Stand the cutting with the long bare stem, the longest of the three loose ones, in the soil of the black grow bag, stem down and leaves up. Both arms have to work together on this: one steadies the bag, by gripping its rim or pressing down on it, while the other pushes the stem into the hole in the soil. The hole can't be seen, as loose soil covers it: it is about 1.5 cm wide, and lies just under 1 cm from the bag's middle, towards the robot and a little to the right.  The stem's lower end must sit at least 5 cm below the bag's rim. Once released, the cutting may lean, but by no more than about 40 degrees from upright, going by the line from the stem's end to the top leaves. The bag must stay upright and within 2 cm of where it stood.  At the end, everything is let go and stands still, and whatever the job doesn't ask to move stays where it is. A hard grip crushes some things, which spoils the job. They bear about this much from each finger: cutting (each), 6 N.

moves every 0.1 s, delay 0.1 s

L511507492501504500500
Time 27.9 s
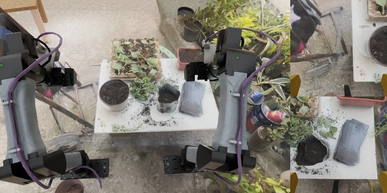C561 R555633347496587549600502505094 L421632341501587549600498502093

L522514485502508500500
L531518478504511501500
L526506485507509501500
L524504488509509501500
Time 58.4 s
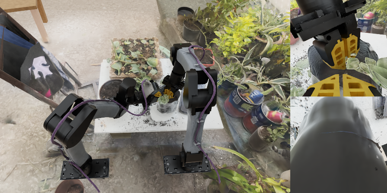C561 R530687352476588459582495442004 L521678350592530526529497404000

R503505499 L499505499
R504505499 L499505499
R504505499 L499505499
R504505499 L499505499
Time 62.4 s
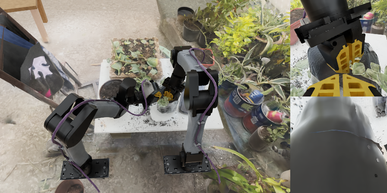C561 R530689350475588460580495440004 L521678350592530526528498404000

R502502507507498495500 L499504500
R501502507507498495509 L499504500
R501501506507498495509 L499504500
R500502507507498495506 L499504499
R501500508507498496500 L499504499
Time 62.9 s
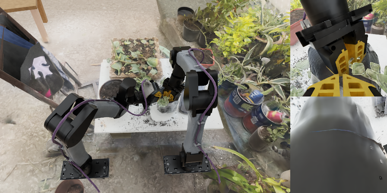C561 R530689349477589459580493441011 L521678350592530526528498404000

R502494510507499497500 L499504499
R503490512507500499500 L499504499
R503483513506500500508 L499504499
R504478515506500500508 L499504499
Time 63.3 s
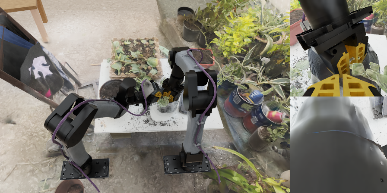C561 R530690349480589460581492442013 L521678350592530526528498404000

R506470516511500496506 L498504499
R507465512514500492500 L498504499
R507458510517500489508 L498504499
R509449513522500486508 L499504498
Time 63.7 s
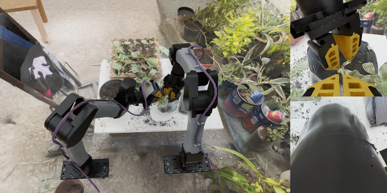C561 R532687354486593467581492441021 L521678350592530526528498404000

R512443517524500485512 L499497498
R513443519524499486508 L499490498
R512449519521499487500 L491481496
R513454519519498489500 L483472494
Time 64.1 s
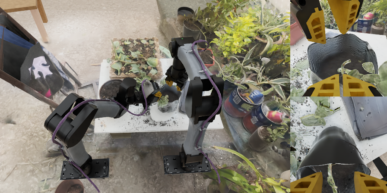C561 R538676361502599489579491439034 L521678350592531526528497404000

R512461518515498492500 L478467492
R509466515512498496500 L477463493502500497500
R507470512509497498500 L481456494507502494500
R503477506505497500500 L491451497510503491500
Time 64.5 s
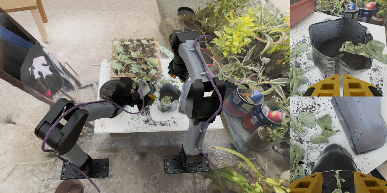C561 R543669368513599502578491437034 L514680347588541525532489406000

R500482502503497502500 L495449498513504490500
R497486498501496502500 L496450498513504490500
R495489497500496503500 L495450498513504490500
R494489497500496503500 L495448499514504489500
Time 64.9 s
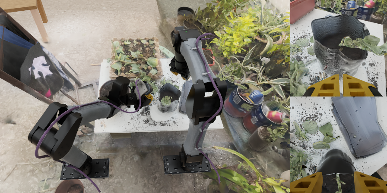C561 R545667370515599506577492436034 L510678346587543524532487406000

R494489496500496503500 L496448499514504489500
R494491495499496503500 L496449499514504489500
R494494493498497503500 L497449499514504489500
R495496493498498503500 L499451500514504489500
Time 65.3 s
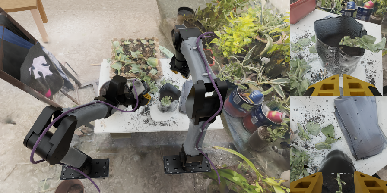C561 R544665371515599508578493438034 L508676345587543524532487406000

R495497494498499503500 L501453500514504490500
R497498496 L502455501515504490500
R497497498 L503454501515504490500
R499498499 L503453502515503489500
